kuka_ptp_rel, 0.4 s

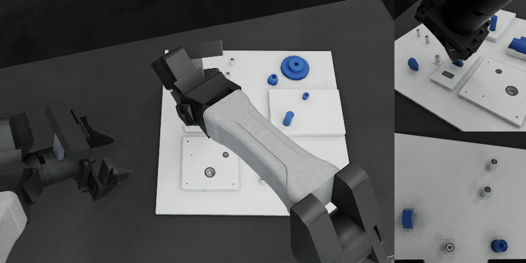R joints 20 141 123 -44 29 25, 539 -122 40, 56 -31 -77, -26 -95 19, 10. L joints -6 120 87 -18 58 45, 471 76 90, 25 -88 -41, -96 -28 1, 73. Camera 169 6 763, 42 -11 -90, -27 -96 -1

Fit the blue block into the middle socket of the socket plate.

R: PTP_REL {A1 0.19, A2 -1.25, A3 -4.27, A4 5.64, A5 0.08, A6 -0.23}
R: GRIP(0.0)
